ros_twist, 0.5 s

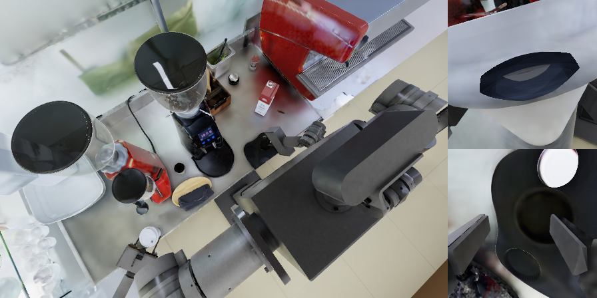R 221 -206 55, 42 7 -91, -90 -10 -42, 50. L 170 556 51, 53 -82 -21, -84 -49 -22, 74. Camera 113 182 1038, 20 -16 -97, -58 -82 1

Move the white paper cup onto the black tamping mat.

right_twist: {linear: {x: 0.021, y: -0.007, z: 0.038}, angular: {x: 0.19, y: -0.89, z: 0.26}}
right_gripper: {position: 0.050}
left_twist: {linear: {x: -0.009, y: -0.005, z: 0.022}, angular: {x: 0.00, y: 0.00, z: 0.00}}
left_gripper: {position: 0.073}
